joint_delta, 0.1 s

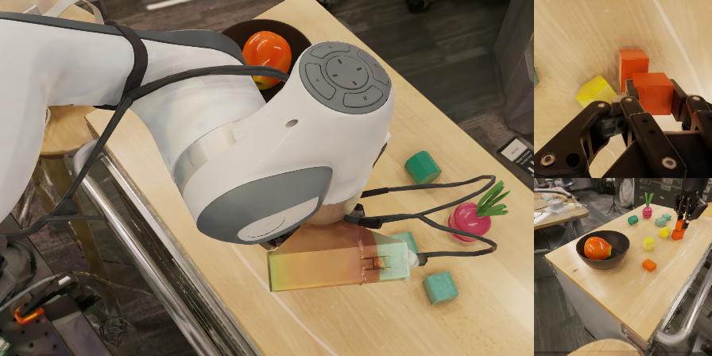R joints 5 -2 -17 -136 0 133 -71, 477 -97 69, -2 3 -100, -85 52 3, 32. Camera 282 -273 726, 30 37 -88, 78 -62 0

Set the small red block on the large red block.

R500497496511482496508468
